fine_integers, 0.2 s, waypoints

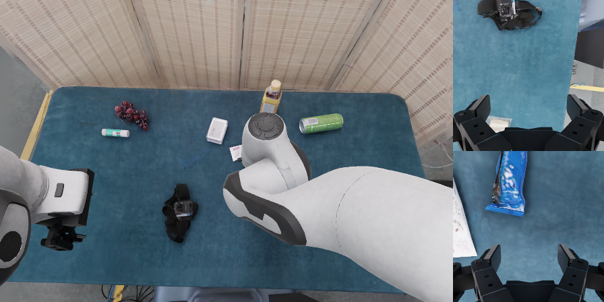R 460 -102 104, -1 -2 -100, -99 -14 1, 64. L 332 295 315, -2 0 -100, -100 1 2, 85. Camera 228 -5 880, 38 -2 -92, -6 -100 0
45963,-10176,10358,23504,-20492,169,6374,33230,29527,31455,21996,-22188,-236,8496

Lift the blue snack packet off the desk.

47143,-13532,10378,23868,-20478,17,6367,33231,29528,31455,21994,-22185,-236,8496
